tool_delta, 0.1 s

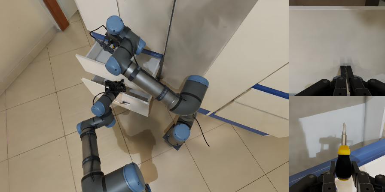R -180 691 675, -18 86 48, -79 -41 45, 28. L -158 880 508, 34 41 85, 93 0 -37, 4. Camera 1301, 0 91 41, 100 0 0

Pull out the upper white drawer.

R500500500500500500472 L500501497500500500496
